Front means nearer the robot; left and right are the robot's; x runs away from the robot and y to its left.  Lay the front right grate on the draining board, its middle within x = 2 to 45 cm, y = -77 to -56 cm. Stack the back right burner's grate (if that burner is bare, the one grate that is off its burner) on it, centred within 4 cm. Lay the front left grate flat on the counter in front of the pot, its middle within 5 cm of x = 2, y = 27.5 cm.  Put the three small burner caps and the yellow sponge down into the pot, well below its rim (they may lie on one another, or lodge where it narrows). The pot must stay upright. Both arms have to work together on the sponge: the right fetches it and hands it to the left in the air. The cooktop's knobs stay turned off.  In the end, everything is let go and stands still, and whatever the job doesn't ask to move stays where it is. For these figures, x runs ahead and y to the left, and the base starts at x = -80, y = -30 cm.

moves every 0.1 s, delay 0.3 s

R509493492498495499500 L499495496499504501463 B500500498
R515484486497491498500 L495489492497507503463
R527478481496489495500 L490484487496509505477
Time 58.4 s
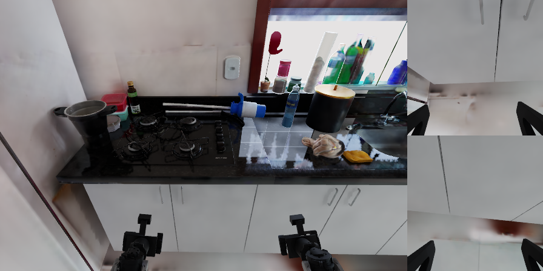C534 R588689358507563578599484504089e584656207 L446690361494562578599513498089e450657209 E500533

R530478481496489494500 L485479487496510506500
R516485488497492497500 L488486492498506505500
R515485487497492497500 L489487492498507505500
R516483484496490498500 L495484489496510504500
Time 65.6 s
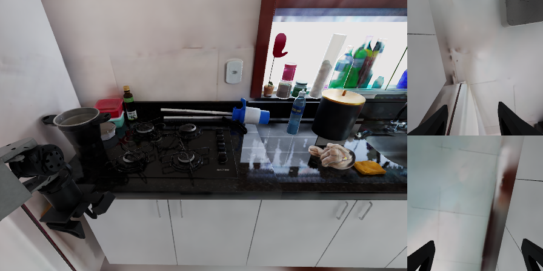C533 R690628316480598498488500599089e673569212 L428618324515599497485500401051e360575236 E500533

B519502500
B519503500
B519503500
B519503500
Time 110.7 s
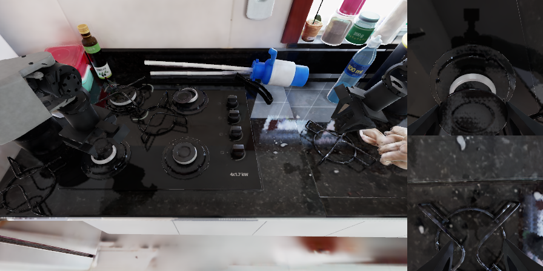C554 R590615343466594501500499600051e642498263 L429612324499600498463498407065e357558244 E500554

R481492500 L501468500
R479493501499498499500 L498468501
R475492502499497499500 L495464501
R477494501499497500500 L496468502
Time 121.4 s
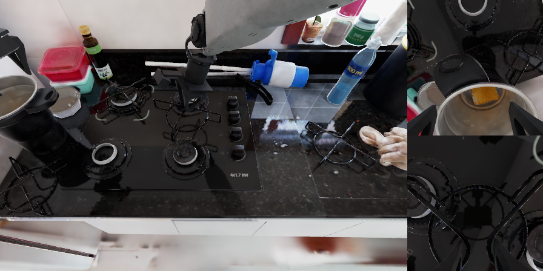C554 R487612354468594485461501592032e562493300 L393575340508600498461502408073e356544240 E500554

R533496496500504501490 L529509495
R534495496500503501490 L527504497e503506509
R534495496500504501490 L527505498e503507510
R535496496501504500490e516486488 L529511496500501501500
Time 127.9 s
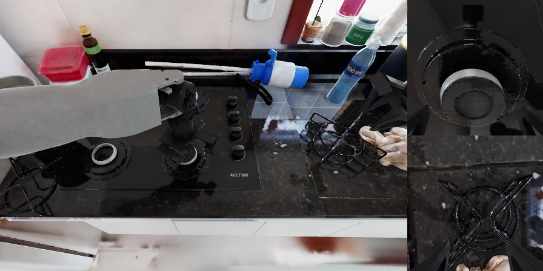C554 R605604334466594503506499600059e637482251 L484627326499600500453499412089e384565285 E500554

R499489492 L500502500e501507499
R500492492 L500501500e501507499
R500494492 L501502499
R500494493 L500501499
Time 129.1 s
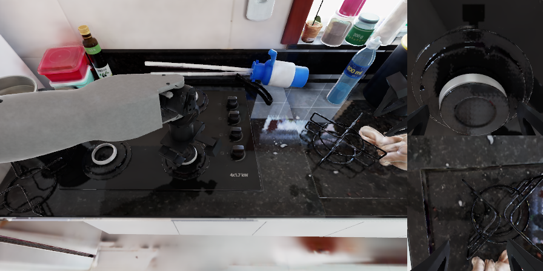C554 R605599326466594503507500600059e638478242 L484630326499600500453500412089e384568284 E500554

hold
L500499500500500500460
L500499500500500500460
L500499500500500500460
L500499500500500500460
L500499500500500500460
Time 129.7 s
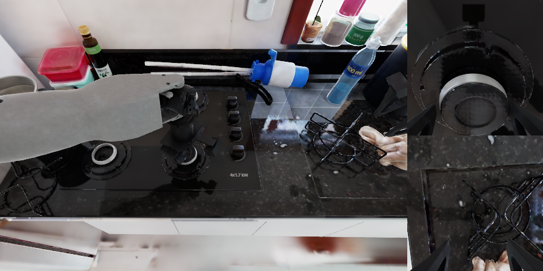C554 R605599326466594502507500600059e638478242 L484630326499600500453500412066e384568284 E500554

L500499500500500500460
hold
hold
hold
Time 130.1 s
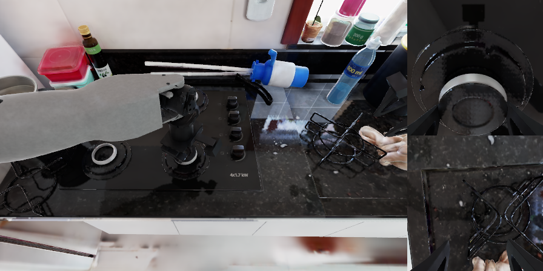C554 R605599326466594502506500600059e638478242 L484630326499600500453500412066e384566284 E500554

hold
L497481500
L494463500
L476455504
L461454510501499498490
L449461508500497499490
L447465507500496499490
L449464507500497499490
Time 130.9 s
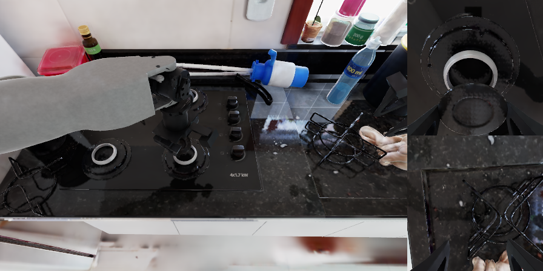C554 R605599326466594502506500600059e638478242 L477616327500600500451499413066e379561280 E500554

L451462508500498498490e476477467
L450462509500497498490e479477467
L448459508501497498490
L448458509501497498490
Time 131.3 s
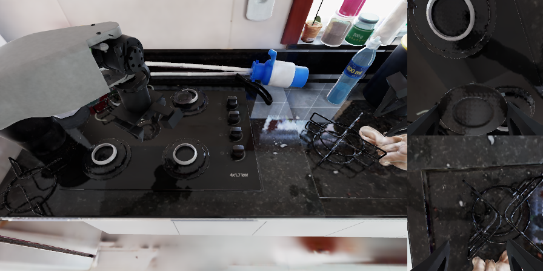C554 R605599326466594502506500600059e638478242 L457604329501600498454498411066e369555268 E500554

L450461508500497498490
L457470506
L465476505
L480486502
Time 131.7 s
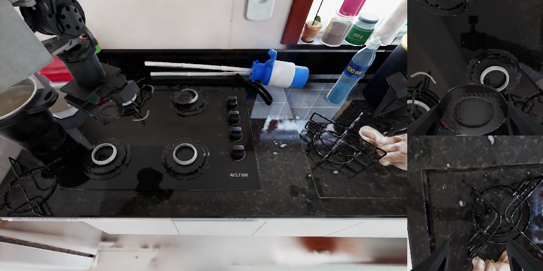C554 R605599326466594502506500600059e638478242 L436590333502600497456498410066e362550257 E500554

L480487502500498499490
L475486502e495492487
L470484503500499498490e494492486
L463481506501498498490
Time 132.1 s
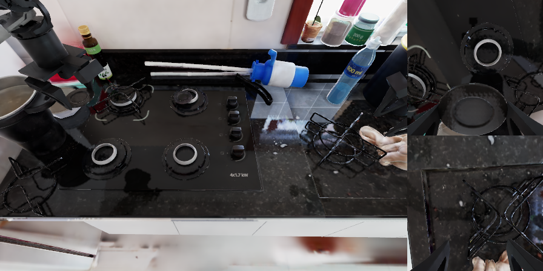C554 R605599326466594502506500600059e638478242 L426584335503600497457498410066e359548251 E500554

L463484505
L465489504
L466491504500498498490
L466488505501498498490
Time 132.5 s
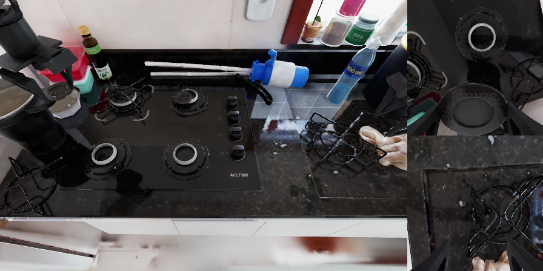C554 R605599326466594502506500600059e638478242 L413580337504600497458499409066e358546247 E500554

L465490506
L465492505
L466495504500498498490
L466495504500498498490
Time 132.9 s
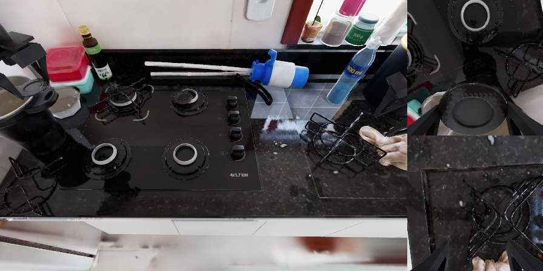C554 R605599326466594502506500600059e638478242 L399579339505600496459498409066e356545242 E500554

L465493505
L466493505501499498490
L468499505
L469505505
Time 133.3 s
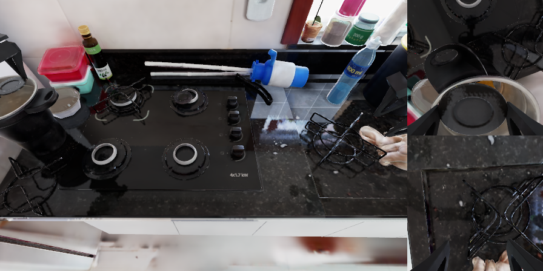C554 R605599326466594502506500600059e638478242 L384580340506600495460497408066e356544240 E500554

L479520502
L487529501500498499490
L493534499e499516497
L498535498e499517497
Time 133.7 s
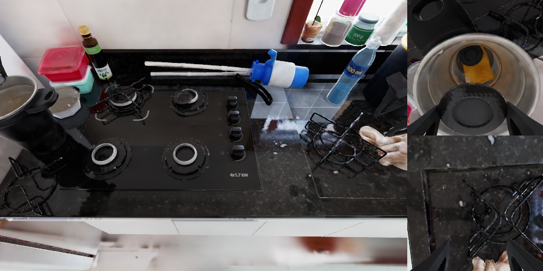C554 R605599326466594502506500600059e638478242 L372582343508600496461499408066e355544239 E500554

L500537499e499517497
L500542497e499516497
L500544496e499515497
L499534495e500513497
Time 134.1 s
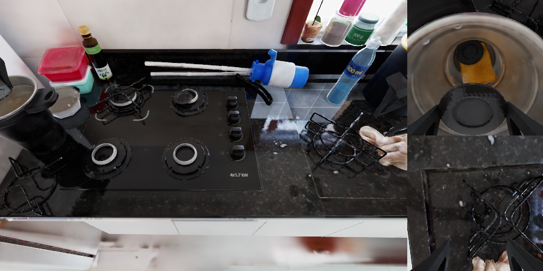C554 R605599326466594502506500600059e638478242 L371591344508600497462500407066e355548238 E500554

L499527496
L500520497
L500513498
L500507499
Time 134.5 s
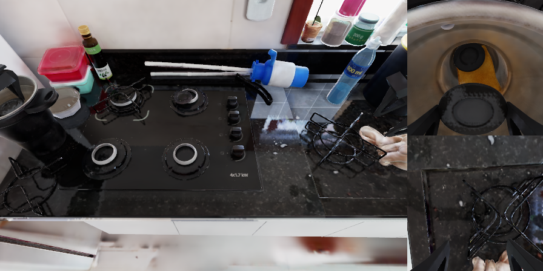C554 R605599326466594502506500600059e638478242 L371602343509600496463500407066e355552238 E500554

L500504501
L500505500e500506500
L500506500e500506500
L500509498
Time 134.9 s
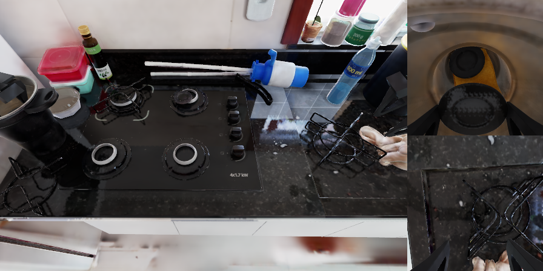C554 R605599326466594502506500600059e638478242 L371607342508600496462499407066e355553237 E500554

L500510496
L500504497
L500497500
L500495501
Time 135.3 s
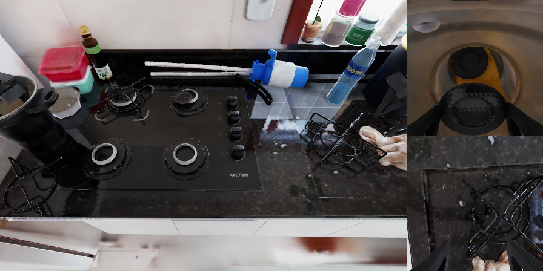C554 R605599326466594502506500600059e638478242 L371610342508600495462498407066e355555237 E500554

L500496501
L500496501
L500496501
L500497501
hold
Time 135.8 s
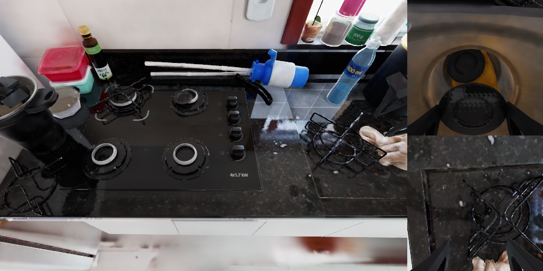C554 R605599326466594502506500600059e638478242 L371610342509600495462498407066e355555237 E500554

hold
hold
L500499500500500500514
L500499500500500500509
L500499500500500500508
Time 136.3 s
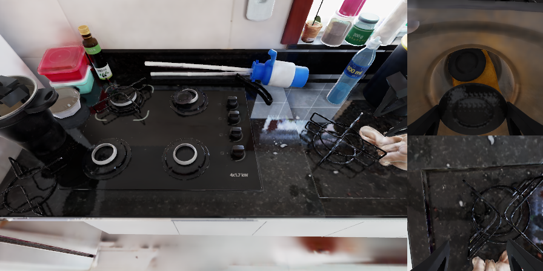C554 R605599326466594502506500600059e638478242 L371610342509600495462499407066e355555237 E500554

hold
hold
hold
hold
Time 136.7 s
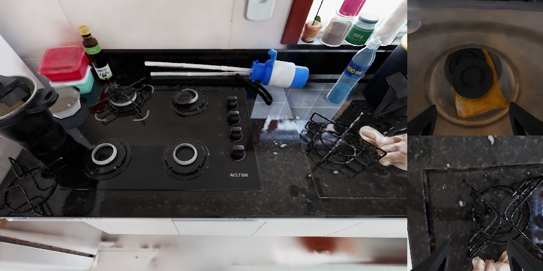C554 R605599326466594502506500600059e638478242 L371609342509600495462499407073e355555237 E500554

hold
L500481500
L500462500
L500444502
L502437503
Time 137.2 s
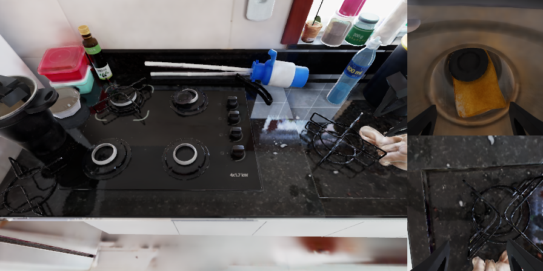C554 R605599326466594502506500600059e638478242 L371608342508600494462498407073e355554237 E500554

L511445505501499500500
L520453509500498500500
L531466513500496500500e505472517
L541466516500495501500e507476522
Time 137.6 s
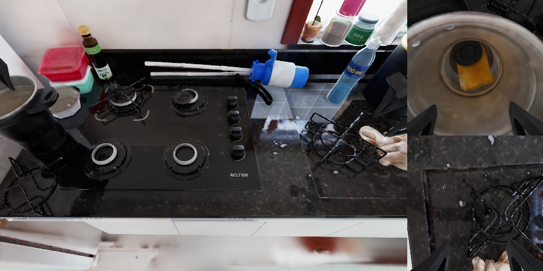C554 R605599326466594502506500600059e638478242 L371586342508600496462499407073e355551238 E500554

L549466521501494501500e509480527
L554471523502494501500e510485530
L549485520502497501500
L537503513499497501500
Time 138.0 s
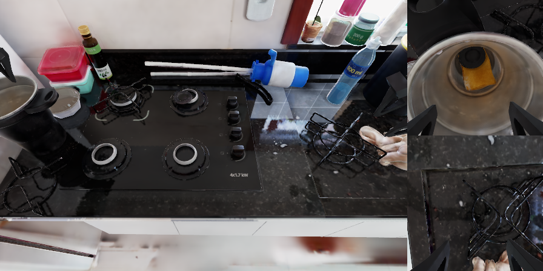C554 R605599326466594502506500600059e638478242 L378582345507600495470497405073e357547243 E500554

L531511509497496501500
L531506512499496501500
L533503513500496501500e510503521
L535503514500496501500e511504523
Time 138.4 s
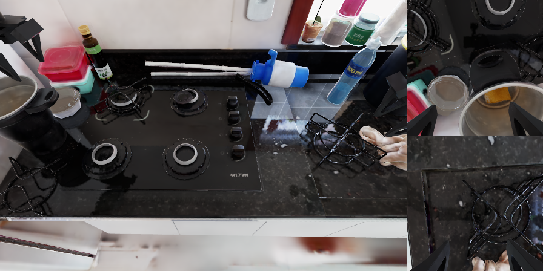C554 R605599326466594502506500600059e638478242 L397579352507600496474498403073e361543253 E500554

L536511512499496501500
L536516510498496501500
L535513511499496501500
L533510512499496501500
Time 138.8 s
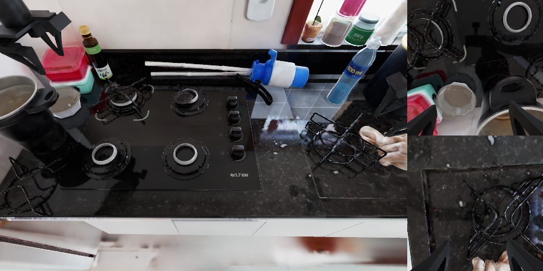C554 R605599326466594502506500600059e638478242 L409579358506600499482500402073e364543260 E500554

L533511512499497501500
L534512512500497501500
L533515511499496501500
L531517511499496501500
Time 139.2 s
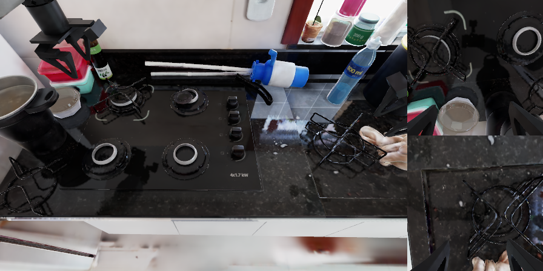C554 R605599326466594502506500600059e638478242 L423583362505600498488499401073e369544268 E500554

L531517511499496501500
L531517511499496501500
L532516511499496501500
L532516511500496501500
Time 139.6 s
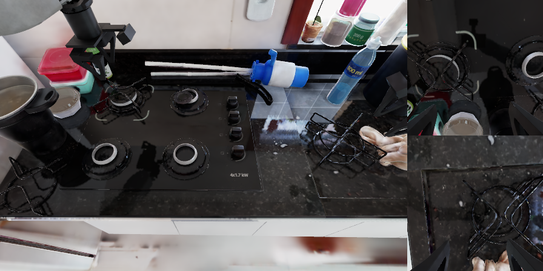C554 R605599326466594502506500600059e638478242 L435589367504600499494499400073e375544277 E500554

L533516511500496501500
L532517510499496501500
L532517510499496501500
L532517510499496501500
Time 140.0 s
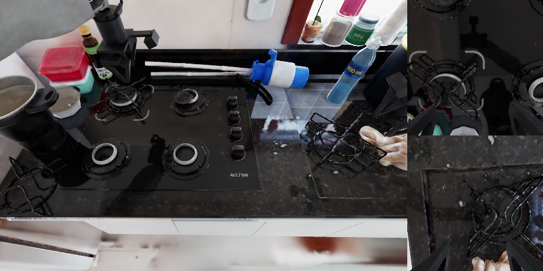C554 R605599326466594502506500600059e638478242 L447595371503600500501499400073e382546284 E500554

L532517511499496501500
L533517511499496501500
L533517510499497501500
L533517509499497501500
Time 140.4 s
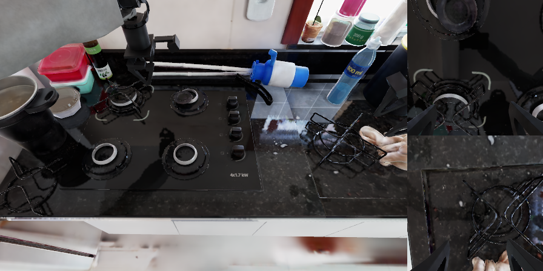C554 R605599326466594502506500600059e638478242 L459601376502600500508500400073e390548292 E500554

L520511505
L517511504499498500500
L516512506499497500500
L517512506500497500500
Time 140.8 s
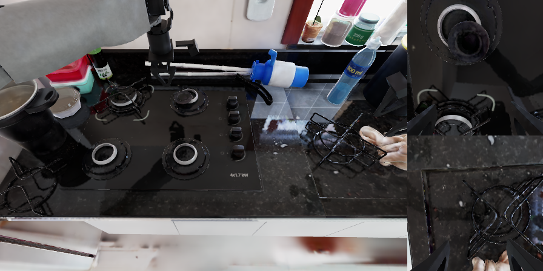C554 R605599326466594502506500600059e638478242 L471607380500600500512500401073e399550298 E500554

L514509501
L510509500
L508508501499499500500
L508508501
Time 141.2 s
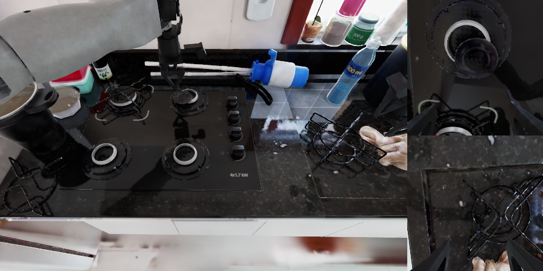C554 R605599326466594502506500600059e638478242 L475611383499600500516500401073e403553301 E500554

L507508500
L506508500
L504508500499499499500
L504508500
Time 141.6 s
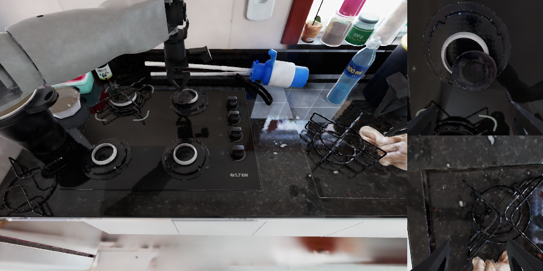C554 R605599326466594502506500600059e638478242 L478614383499600500516500401073e405554302 E500554

L505506500
L504503500
L503501499
hold
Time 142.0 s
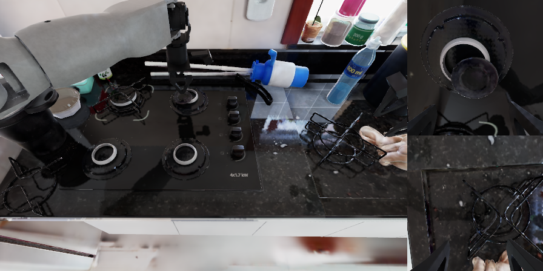C554 R605599326466594502506500600059e638478242 L479616383500600500517500401073e407556303 E500554

hold
hold
hold
hold
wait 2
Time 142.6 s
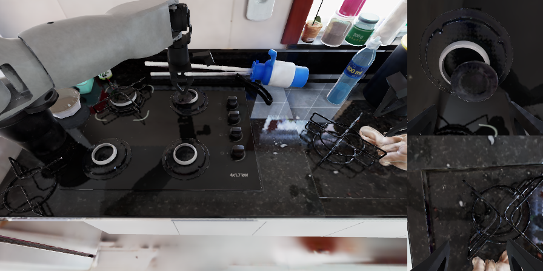C554 R605599326466594502506500600059e638478242 L479617383500600499517499401073e407556303 E500554

hold
L500510502500499501517
L500519503500499501517
L500521502499500501509
L501520499
L500514500
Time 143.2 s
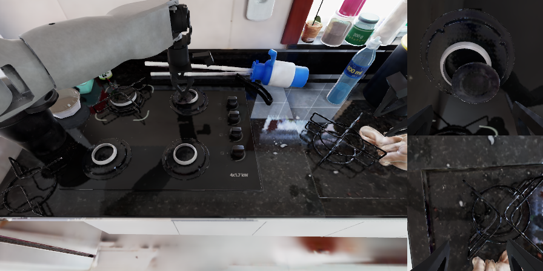C554 R605599326466594502506500600059e638478242 L479619384500600500518500402089e408558303 E500554

L500511500
L500509500e501511499
L500508501e501511499
L500510499
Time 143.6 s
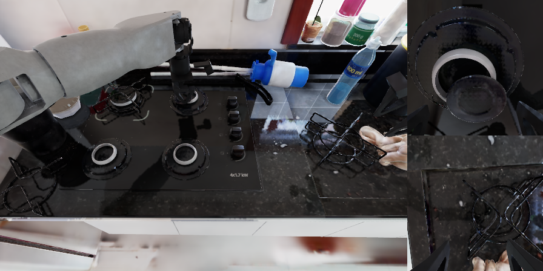C554 R605599326466594502506500600059e638478242 L479626384499600499518499402089e409562303 E500554

L499510499
L500505500
L500501500
hold
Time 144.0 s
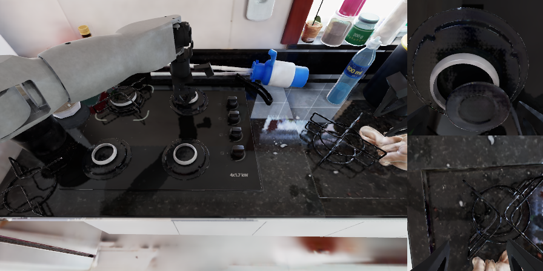C554 R605599326466594502506500600059e638478242 L480629384500600499518499402089e409565303 E500554

L500499502
L499499504
L500499503
hold
hold
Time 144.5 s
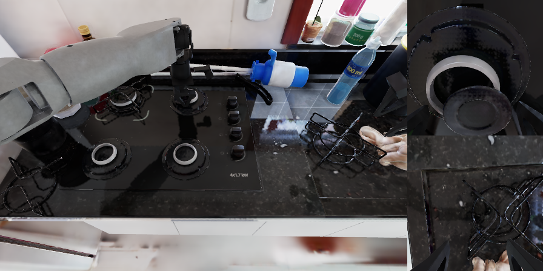C554 R605599326466594502506500600059e638478242 L479630384500600498518498402089e410566303 E500554

hold
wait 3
L499499501500500500460
L499499501500500500460
L500499500500500500460
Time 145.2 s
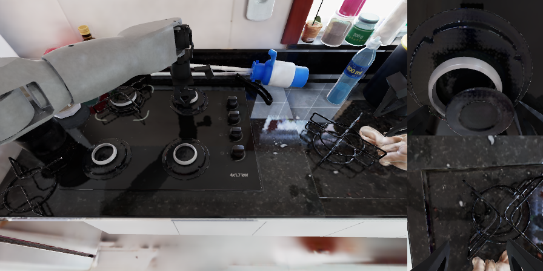C554 R605599326466594502506500600059e638478242 L480630384500600498518498402089e410566303 E500554

L501498499500500500460
L500499500500500500460
L500499500500500500460
hold
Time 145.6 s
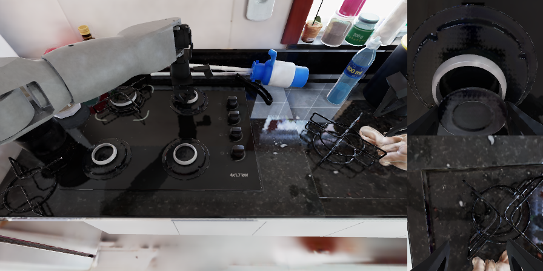C554 R605599326466594502506500600059e638478242 L479630385499600499518499402066e410565303 E500554

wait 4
L496480499
L493462497
L477452492501501498490
L461451491503501498490
L448459486501500498490
